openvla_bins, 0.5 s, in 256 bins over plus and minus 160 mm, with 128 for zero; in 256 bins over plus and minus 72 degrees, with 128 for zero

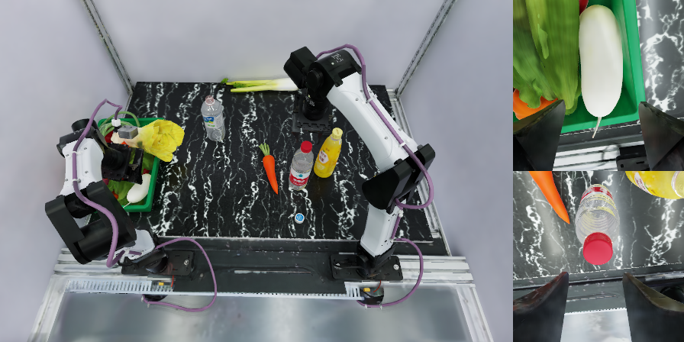R 141 -93 777, 5 25 97, 99 11 -8, 49. L -388 20 872, 10 16 98, 98 15 -13, 65. Camera 884, 0 -52 -85

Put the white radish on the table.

128 128 128 128 128 128 144 127 136 135 116 130 124 189
